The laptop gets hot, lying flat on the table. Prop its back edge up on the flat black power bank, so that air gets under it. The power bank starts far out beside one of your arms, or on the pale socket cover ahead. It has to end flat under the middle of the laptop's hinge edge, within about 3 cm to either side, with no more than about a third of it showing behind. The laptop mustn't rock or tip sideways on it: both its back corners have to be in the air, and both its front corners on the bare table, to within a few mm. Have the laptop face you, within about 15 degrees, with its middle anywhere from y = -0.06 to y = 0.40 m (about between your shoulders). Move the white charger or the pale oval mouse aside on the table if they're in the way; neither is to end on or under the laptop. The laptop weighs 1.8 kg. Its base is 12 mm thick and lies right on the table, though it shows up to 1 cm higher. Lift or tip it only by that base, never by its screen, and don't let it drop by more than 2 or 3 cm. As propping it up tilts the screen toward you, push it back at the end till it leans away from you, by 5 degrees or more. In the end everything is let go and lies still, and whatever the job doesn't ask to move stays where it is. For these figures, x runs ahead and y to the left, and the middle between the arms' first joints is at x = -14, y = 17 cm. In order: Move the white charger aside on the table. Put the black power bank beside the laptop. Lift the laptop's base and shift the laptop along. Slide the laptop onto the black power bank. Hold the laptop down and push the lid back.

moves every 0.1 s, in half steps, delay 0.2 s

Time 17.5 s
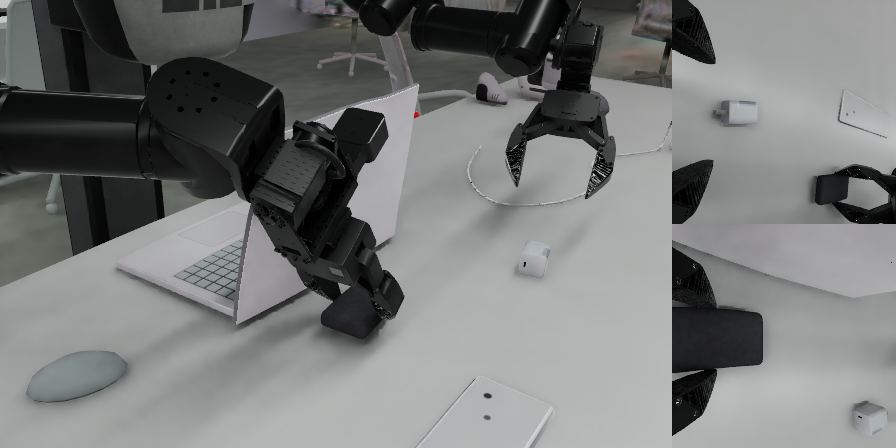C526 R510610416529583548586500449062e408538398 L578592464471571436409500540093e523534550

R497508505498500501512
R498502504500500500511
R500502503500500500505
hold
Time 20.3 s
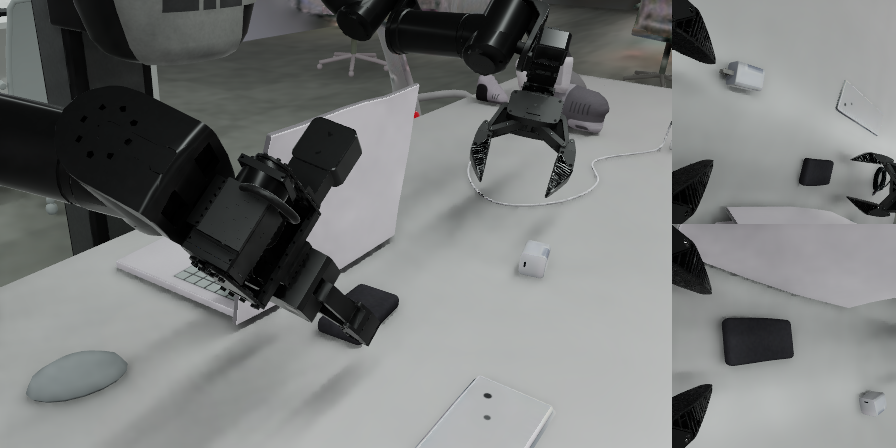C526 R499602400528573563583515446090e404533392 L564593471470567432405488530093e511539561

R477500485511508504500 L475504513499492508500
R477500488511508504500 L473504512501492507500
R475500489509508505500 L475502510501492507500
R477500491509508505500 L473502512499492508500
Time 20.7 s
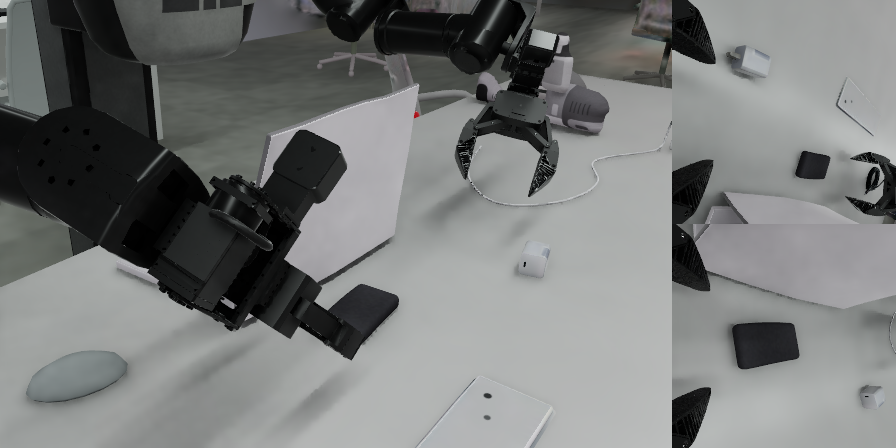C526 R494602398529569567580522444093e402533392 L559594473470566431405483525093e507540564

R475498492511510504500 L476502512499490508500
R474500493511512504500 L473504512501490507500
R474500493511512507500 L473502512501490507500
R475498498509512505500 L473502512501490507500
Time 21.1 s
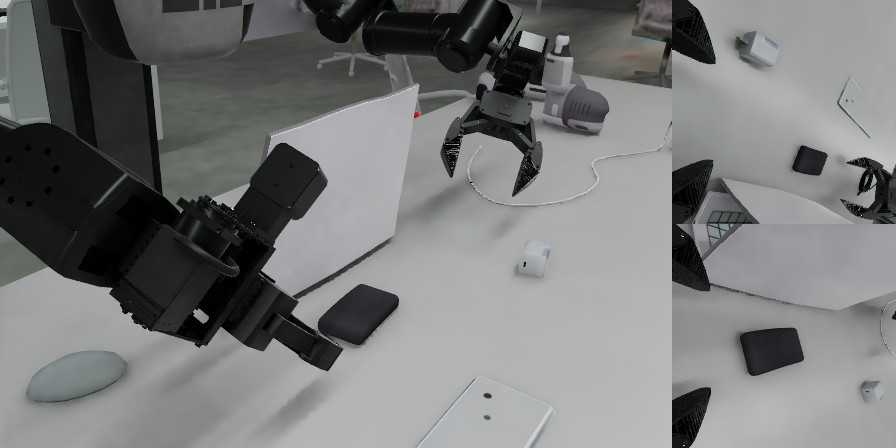C526 R490602397531564570575529440093e399533392 L554594476471564429404477519093e501541567

R476498499509512505500 L475502510501490507500
R474500501509514505500 L474502509499490508500
R478498502509514505500 L474502509499490508500
R477498504509514505500 L473504512501490507500
